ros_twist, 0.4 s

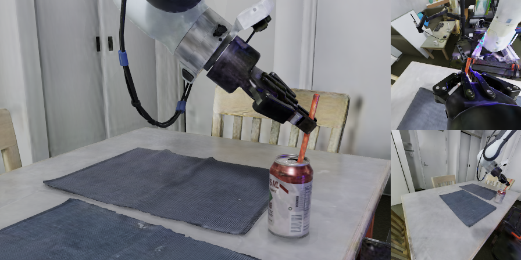R 301 -135 183, -74 -31 -60, -27 95 -15, 16. Camera 130 499 323, 48 -84 -23, -87 -50 0

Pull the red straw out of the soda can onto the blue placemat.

twist: {linear: {x: -0.002, y: 0.000, z: 0.004}, angular: {x: 0.00, y: 0.01, z: 0.00}}
gripper: {position: 0.000}
